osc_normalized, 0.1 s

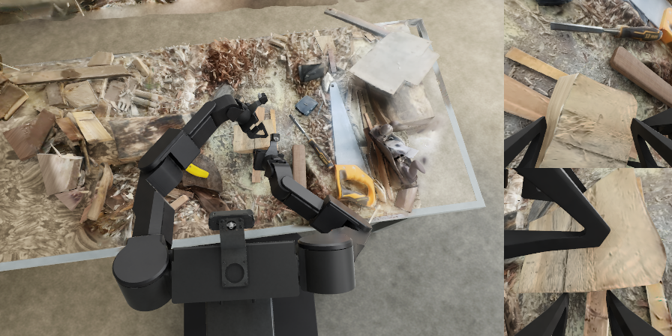R 416 -80 62, 66 32 -68, 3 -92 -40, 38. L 501 -87 92, -14 -61 -78, -85 -32 41, 86. Camera -18 -45 1292, 29 0 -96, -5 -100 -1

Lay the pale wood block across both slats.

[0.003, -0.039, -0.007, 0.014, -0.001, 0.011, 0.23, 0.003, -0.040, -0.001, 0.000, 0.000, 0.000, -0.69]
